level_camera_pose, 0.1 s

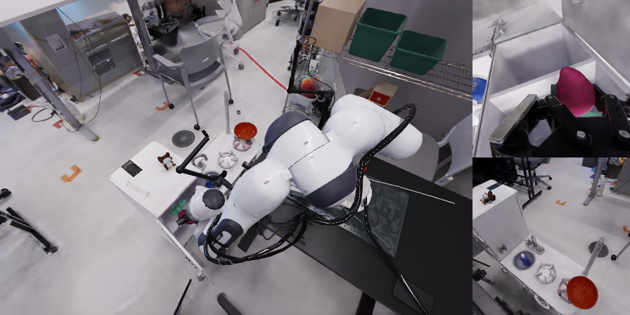R -216 927 341, -43 89 16, -73 -24 -64, 51. Camera 1172, 0 81 58, 100 0 0
R446732335457589516427476436051

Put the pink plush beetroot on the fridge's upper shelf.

R441737341452585523425474440010
